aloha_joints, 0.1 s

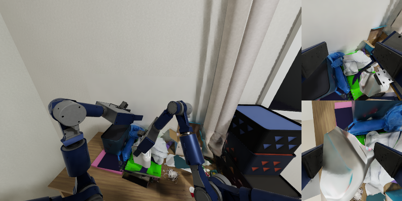R joints -48 121 80 -86 5 112 -42, 500 54 173, 17 47 -87, 94 -34 0, 79. L joints -127 -126 121 -125 11 114 6, 564 84 333, 68 -53 -50, -61 -79 -1, 85. Torso joints 444. Base. Camera 106 0 621, 91 0 -41, 0 -100 1
[-2.209, -2.198, 2.107, -2.188, 0.186, 1.985, 0.101, 0.99, -0.846, 2.108, 1.400, -1.509, 0.094, 1.963, -0.728, 0.92, 0.444, 0.000, 0.000, 0.000]

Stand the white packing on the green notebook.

[-2.209, -2.198, 2.107, -2.188, 0.186, 1.985, 0.101, 1.00, -0.853, 2.102, 1.403, -1.482, 0.095, 1.930, -0.738, 0.88, 0.444, 0.000, 0.000, 0.000]
